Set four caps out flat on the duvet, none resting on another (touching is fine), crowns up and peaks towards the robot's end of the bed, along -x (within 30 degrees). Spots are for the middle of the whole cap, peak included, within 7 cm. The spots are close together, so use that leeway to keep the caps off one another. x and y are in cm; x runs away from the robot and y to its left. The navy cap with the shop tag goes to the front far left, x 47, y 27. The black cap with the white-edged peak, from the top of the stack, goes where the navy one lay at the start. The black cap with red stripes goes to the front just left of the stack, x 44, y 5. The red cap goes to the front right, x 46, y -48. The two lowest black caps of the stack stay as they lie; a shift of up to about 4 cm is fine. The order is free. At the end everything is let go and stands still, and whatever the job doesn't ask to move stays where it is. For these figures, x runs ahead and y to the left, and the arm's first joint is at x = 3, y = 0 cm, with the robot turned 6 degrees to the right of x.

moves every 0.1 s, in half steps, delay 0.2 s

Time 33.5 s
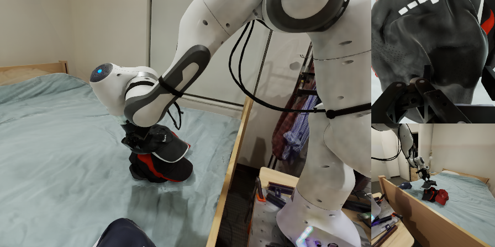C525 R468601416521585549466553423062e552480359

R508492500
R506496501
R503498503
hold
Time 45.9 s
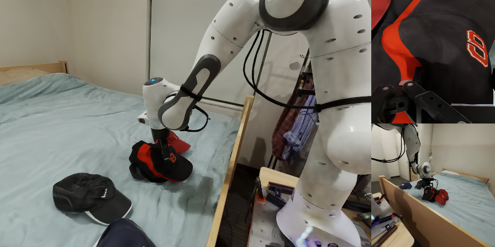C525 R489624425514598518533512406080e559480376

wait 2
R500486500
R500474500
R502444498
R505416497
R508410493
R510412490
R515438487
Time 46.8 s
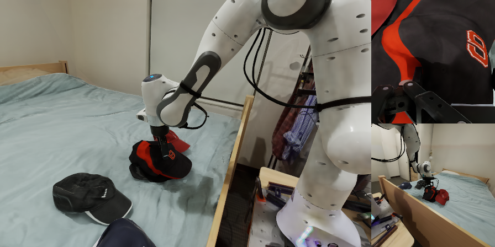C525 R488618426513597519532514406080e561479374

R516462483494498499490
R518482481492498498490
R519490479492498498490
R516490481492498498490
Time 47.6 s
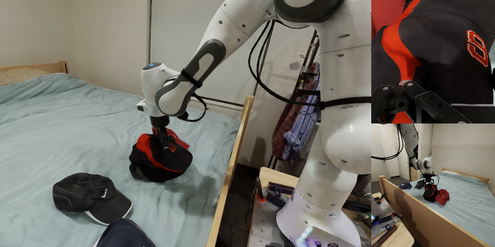C525 R488611426514597518532513406080e564476372

R505494497
hold
hold
R498504502
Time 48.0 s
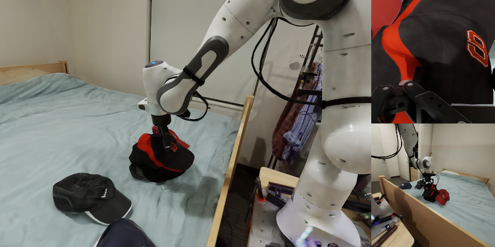C525 R490610424514598517533512406080e566475371

R498504502
R498504502
R498504502
R498504502
R498504502
R498504502
R498504502
R501502488498502500490
R504502474496504499490
R512500433492510500490
R520496400486514499490
R532490362482520498490
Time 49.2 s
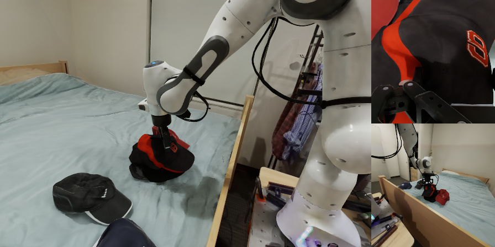C525 R490611422514598515532510406080e566474370

R539482337480522498490
R546484326480524498490
R549490322482526498490
R546504336484524501490
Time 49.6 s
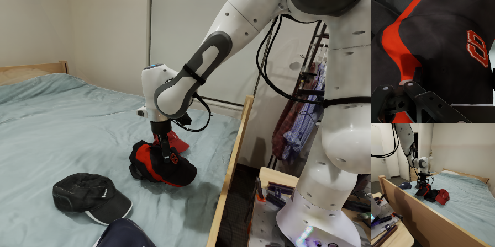C525 R492612399516599501523497403080e569472367

R543518350484524501490
R533530386489520502490
R524540417493518503490
R514542454497512503490
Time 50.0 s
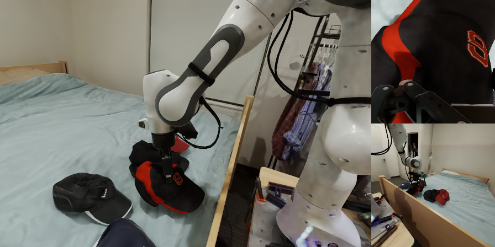C525 R498615375517598488514486402080e572469361

R507544479500510502490
R499538494502508502490
R495532497502506502490
R492522498502506502490
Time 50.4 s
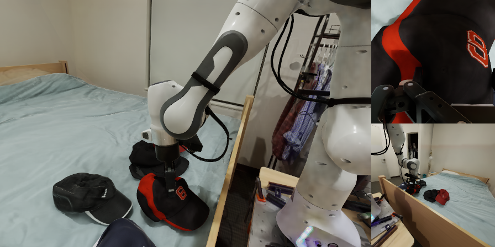C525 R501620369516598486510484402080e570470361

R492514500504506501490
R492508500504504501490
R491504502
R491504502503504503514
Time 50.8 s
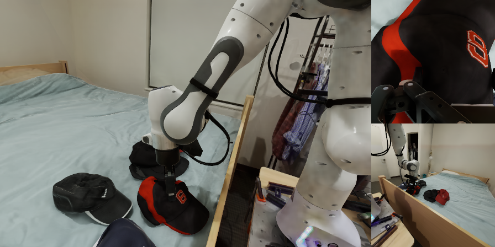C525 R501622369516598485510484402080e569471362

R491504502503504503508
R494504501504504501508
R498504502
R500504502
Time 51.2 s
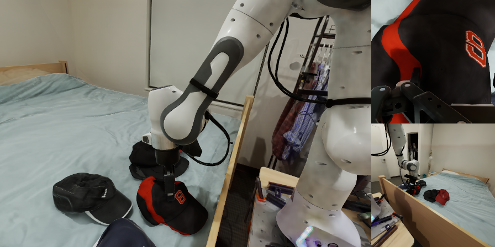C525 R500622369514598486508485402088e568471362

R500504502
R501502504
hold
hold
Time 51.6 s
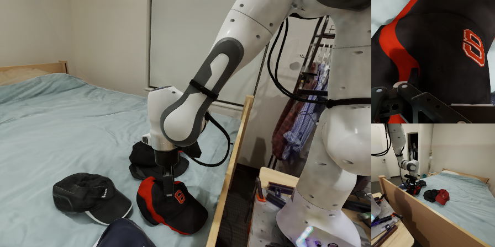C525 R500623369515598487508485401088e568471361

hold
hold
hold
hold
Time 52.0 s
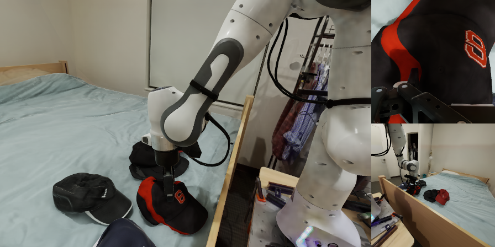C525 R500623369515598487508486401088e568471361

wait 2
R498490502
R495478503
R491454512
R491430521500502500500
R491414553503512503500
R491408582507520506500
R490422621512532509500
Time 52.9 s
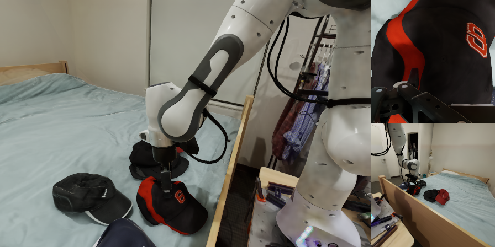C525 R497618372513598488507487401088e570470361

R492440650516538510500
R490458668518544510500
R487470675520548512500
R478478677521550515500
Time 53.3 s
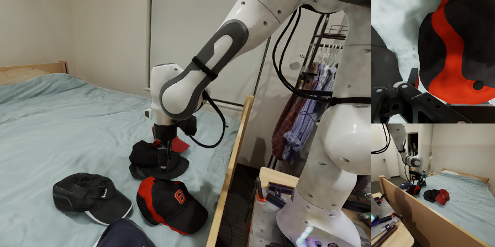C525 R494608392506600494489495401088e575468362

R474484677521550515500
R470492678519550514500
R465496679519550514500
R465500683519550514500
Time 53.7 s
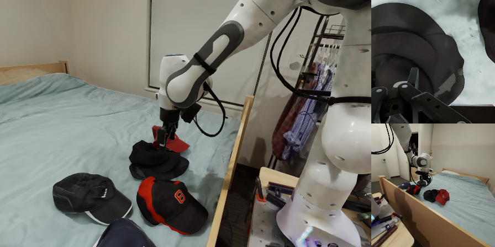C525 R491603420497600506464505407088e575469367

R464502685521550515500
R465504672519546514500
R466504658518542512500
R472506621512530509500
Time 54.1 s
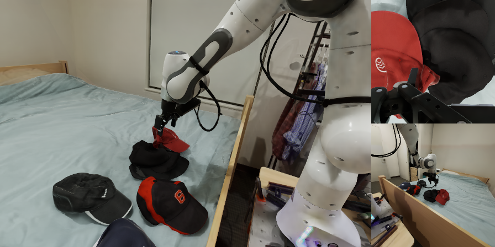C525 R488602447492598519440511421088e570473374

R475506589509522506500
R481506551505512503500
R488504528502506502500
R493502513
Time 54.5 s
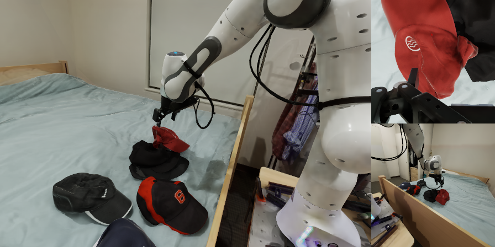C525 R485602462492596526430513430088e565478378

R496502507
R499502506
R499502506
R499502506
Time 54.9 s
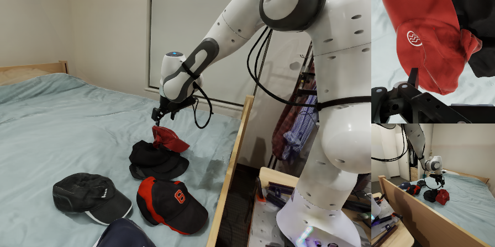C525 R484602463491596526429513431088e564479379

R499502504
hold
hold
hold
hold
